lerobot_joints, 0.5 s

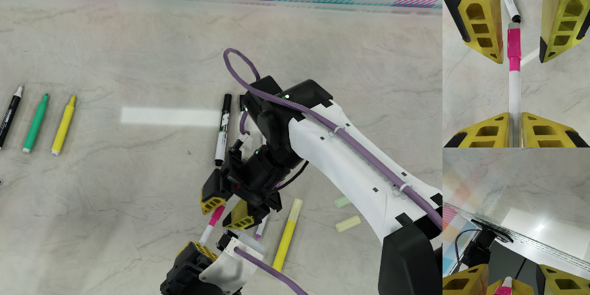R joints 31 132 106 -76 -51 36, 285 11 89, -51 61 -61, -36 -79 -49, 36. L joints -70 98 62 -43 -46 -30, 224 36 107, 72 11 -68, -36 -78 -51, 8. Camera 149 3 755, 35 1 -94, 4 -100 0
{"right_j1.pos": 30.8, "right_j2.pos": 132.4, "right_j3.pos": 106.3, "right_j4.pos": -76.0, "right_j5.pos": -51.1, "right_j6.pos": 36.4, "right_grip.pos": 38, "left_j1.pos": -70.5, "left_j2.pos": 97.7, "left_j3.pos": 62.4, "left_j4.pos": -42.9, "left_j5.pos": -46.4, "left_j6.pos": -29.8, "left_grip.pos": 9}

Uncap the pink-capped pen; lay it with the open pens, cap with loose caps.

{"right_j1.pos": 30.8, "right_j2.pos": 132.2, "right_j3.pos": 106.3, "right_j4.pos": -76.1, "right_j5.pos": -51.6, "right_j6.pos": 36.4, "right_grip.pos": 38, "left_j1.pos": -70.5, "left_j2.pos": 98.1, "left_j3.pos": 62.9, "left_j4.pos": -43.8, "left_j5.pos": -45.5, "left_j6.pos": -30.4, "left_grip.pos": 0}
